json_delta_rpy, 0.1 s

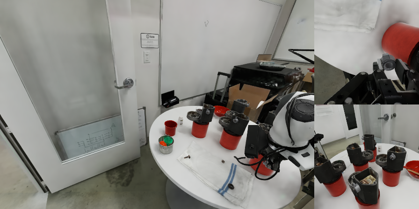R 339 108 145, 3 -40 -92, 35 -85 38, 22. Camera 333 716 607, 71 -53 -46, -59 -81 2

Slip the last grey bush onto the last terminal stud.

{"arm": {"position": {"x": -5.0, "y": -3.4, "z": 7.6}, "rotation": {"roll": -1.3, "pitch": -2.5, "yaw": -2.7}, "grip": 0.01}}
